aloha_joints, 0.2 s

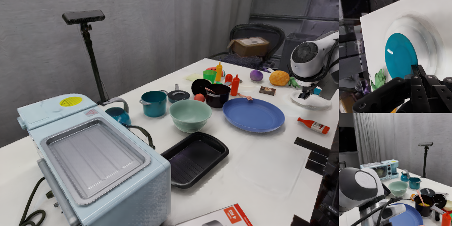R joints -31 17 -6 -133 -88 140 49, 382 -424 91, -11 -75 -65, 9 65 -76, 4. Camera 312 577 498, 57 -62 -54, -74 -67 -1
[-0.533, 0.305, -0.107, -2.325, -1.544, 2.443, 0.857, 0.05]

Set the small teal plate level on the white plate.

[-0.581, 0.473, -0.139, -2.167, -1.596, 2.500, 0.874, 0.00]
